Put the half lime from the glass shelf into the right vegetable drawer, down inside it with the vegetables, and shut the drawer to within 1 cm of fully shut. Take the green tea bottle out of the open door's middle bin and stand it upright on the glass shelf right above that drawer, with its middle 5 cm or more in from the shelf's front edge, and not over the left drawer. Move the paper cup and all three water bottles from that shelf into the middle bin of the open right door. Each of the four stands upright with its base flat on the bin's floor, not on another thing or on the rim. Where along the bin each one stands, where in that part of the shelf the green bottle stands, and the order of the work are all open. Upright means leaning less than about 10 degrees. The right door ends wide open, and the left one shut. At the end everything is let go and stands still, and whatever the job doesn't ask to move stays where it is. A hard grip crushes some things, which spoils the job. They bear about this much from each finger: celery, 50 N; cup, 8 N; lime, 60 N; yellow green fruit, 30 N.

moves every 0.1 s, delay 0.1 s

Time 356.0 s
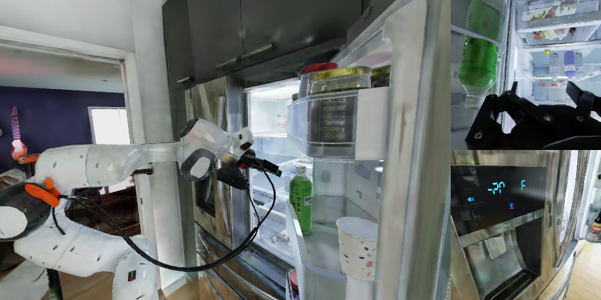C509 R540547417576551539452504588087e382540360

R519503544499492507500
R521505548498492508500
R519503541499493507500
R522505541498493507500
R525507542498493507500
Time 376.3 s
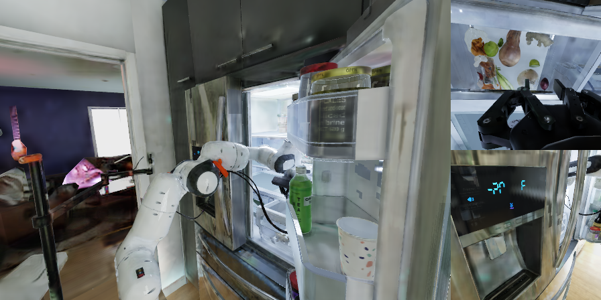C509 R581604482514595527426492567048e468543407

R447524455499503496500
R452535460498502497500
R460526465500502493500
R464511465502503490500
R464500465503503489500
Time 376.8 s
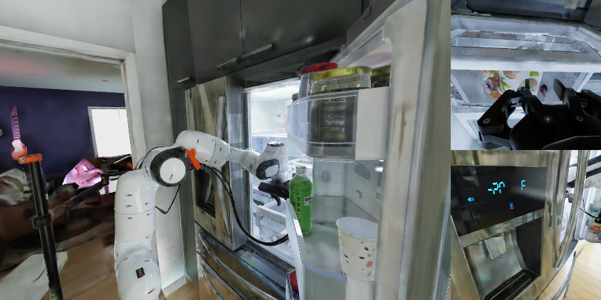C509 R565607467522593529429495570048e446529392

R465505465504503488500
R468514466505503488500
R477515475504502490500
R488524484503501492500
R498528494504500493500
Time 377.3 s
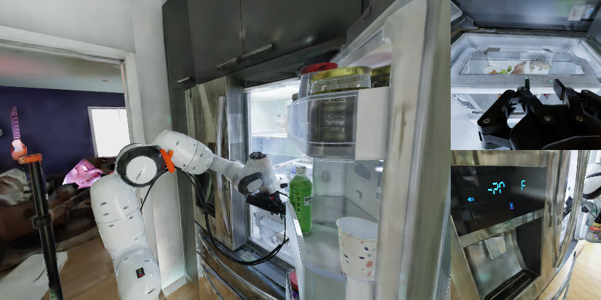C509 R554613456533589532432499573048e434525384

R509529504504500494500
R516528510504500494500
R522518516503500495500
R526510519502499495500
R527503521502499495500
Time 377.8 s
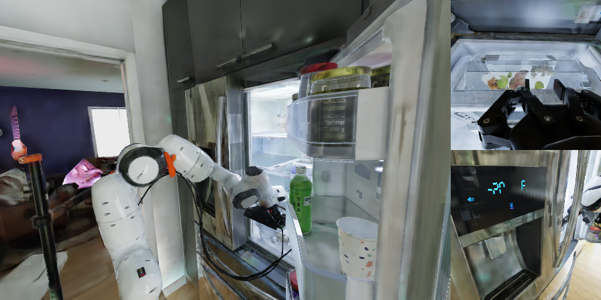C509 R555623456537586535432499574048e436525385

R529497523502499495500
R530495523502499496500
R530495524502500496500
R535496528502500495500
R539497532503500495500
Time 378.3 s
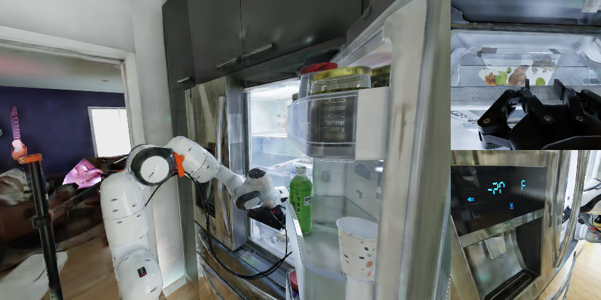C509 R560624460538585537432499573048e440526389

R543498536503499495500
R547498540503499494500
R550499543503499494500
R552499544504499493500
R552499545504500493500
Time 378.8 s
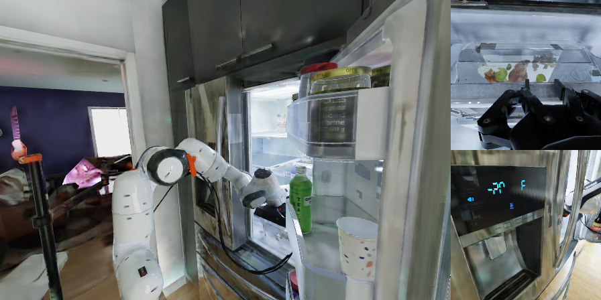C509 R569624468541582539432498573049e448529395

R552499545504500493500
R542498536503500494500
R540498534503499495500
R537498531503499495500
R535497530503499495500
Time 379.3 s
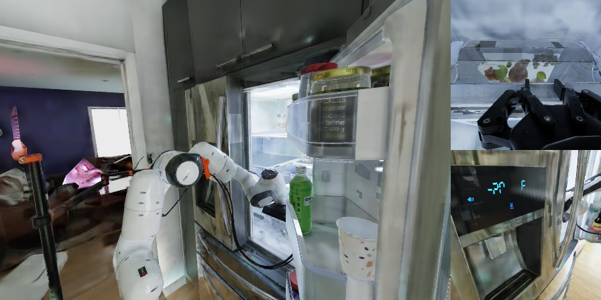C509 R581625478544579542432499573049e457534402

R529497525502500496500
R528497523502500496500
R526497522502500496500
R525497521503500496500
R524497521503500496500
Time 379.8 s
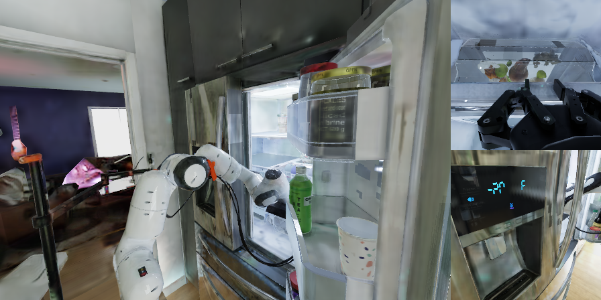C509 R586625482545578543432499573049e461537405

R523497520503500496500
R522497520502500496500
R522497519502500496500
R521497518502500497500
R518497516502500497500
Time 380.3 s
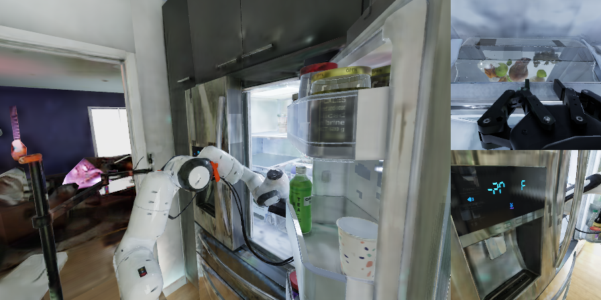C509 R589625485546577544432500573049e463539407

R516497515502500497500
R514497513502500497500
R513497512502500497500
R513497512502500498500
R513497512502500498500
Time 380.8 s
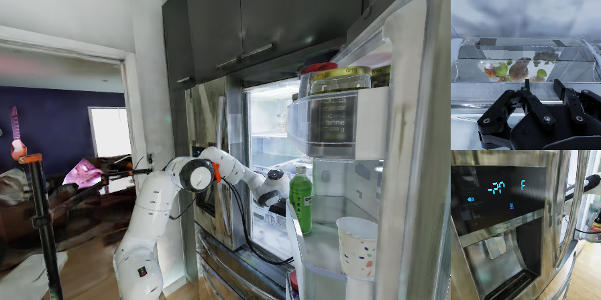C509 R590625486547577544432500573049e465540408

R512497511
R509498509
R506498506
R502499502
hold
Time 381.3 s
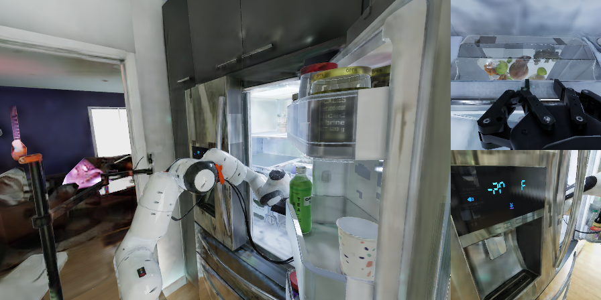C509 R594624489548575545432500573049e467542409

hold
R491485490500499500527
R482472479500499500527
R484453477503496497525
R483441475506494495515
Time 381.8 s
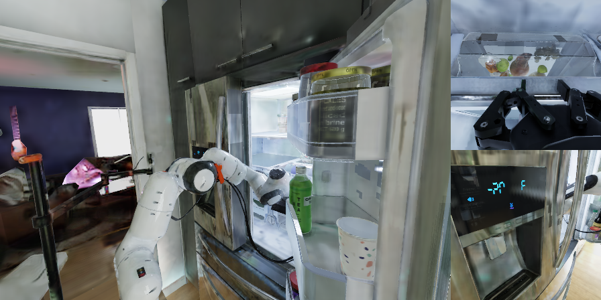C509 R595619488550573546432500573070e466541407

R494439487510491492505
R505443500513489489500
R519450514514488488500
R531454524515487486500
R532467525512489488500
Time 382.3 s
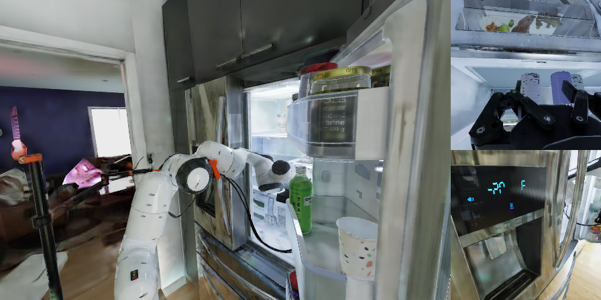C509 R600595488554555563425499566075e465538401

R528480523509491492500
R521490520506493495500
R514494518505494496500
R508494517504494497500
R504495514503495498500
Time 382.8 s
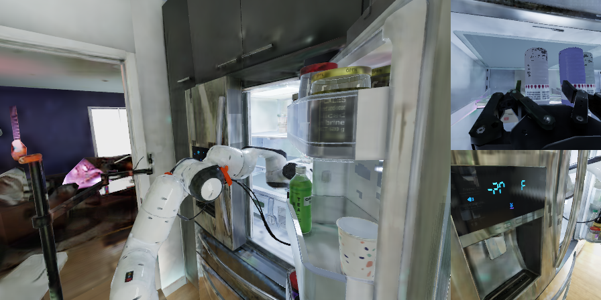C509 R610589493555544571421500562075e473544402

R502495512502495498500
R500496511502495498500
R499497511501495498500
R499498511501495499500
R497499510501495499500
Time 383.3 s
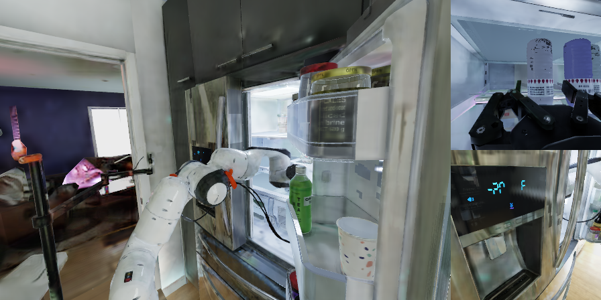C509 R614586495556539573421500561075e477547402

R494500508500495500500
R492502507499495500500
R491502506499496500500
R490503506499496500500
R489503506499496500500
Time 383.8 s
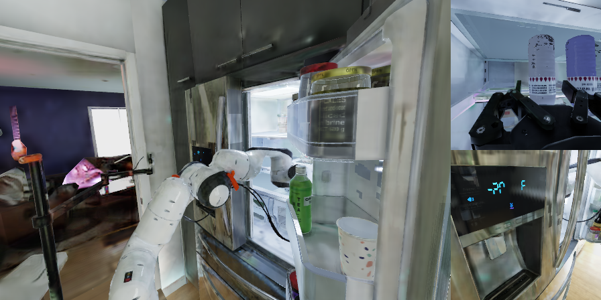C509 R616586496555538574420500560075e478548403

R490503505499496501500
R492503502
R495502499
R496501498
R497501497
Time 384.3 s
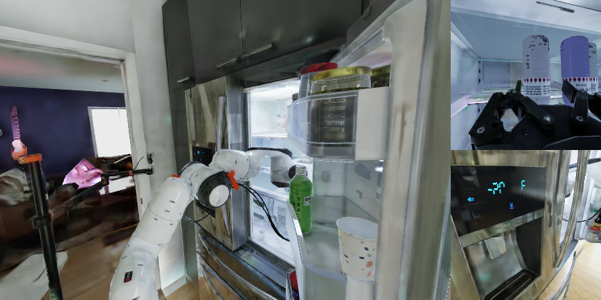C509 R614586498553538576418500557075e478548403

R497501497
R497501497
R498500497
R498499497
R499499498
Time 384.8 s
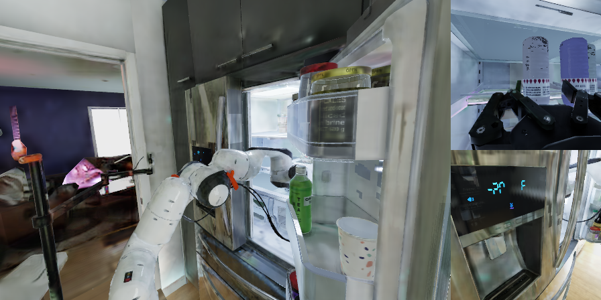C509 R613587498552539576418500557075e477547402

hold
hold
hold
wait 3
R508500510500499500500
R514500518500497500500
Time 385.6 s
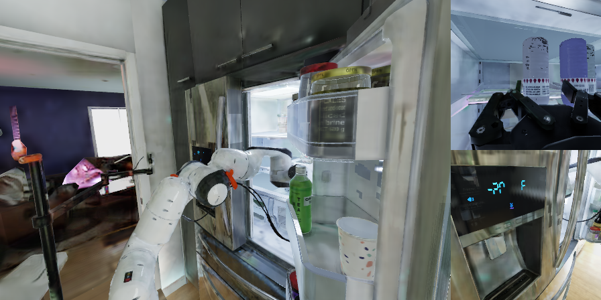C509 R613586497552539576418500557075e477547402

R521499526500496500500
R526499531501496500500
R525500527
R525501525
R524500523
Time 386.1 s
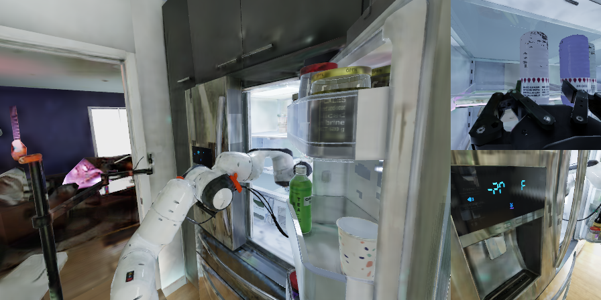C509 R616586503548541578415501552075e481552405

R522499522502500499500
R519498519
R517499517
R516499515
R515499515
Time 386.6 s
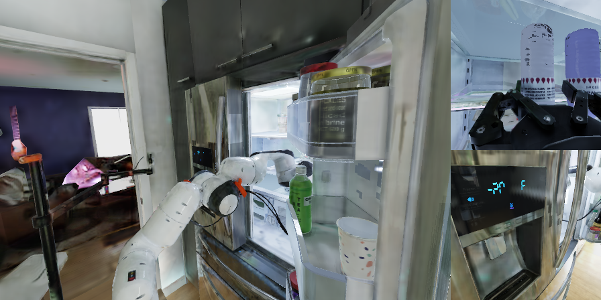C509 R620586508547541578414501551075e485559409

R514500515
R514500515
R513500513
R511500511
R510500508
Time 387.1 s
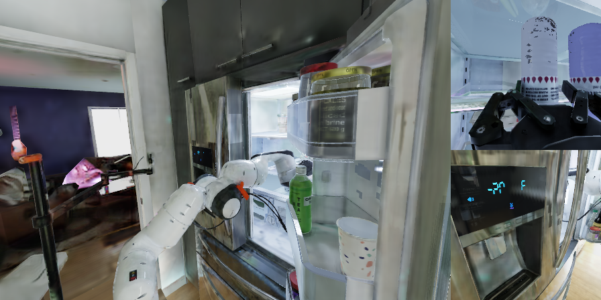C509 R622586511547541579414501551075e487563411

R508501507
R507501506
R507501505
R506500505
R505498503
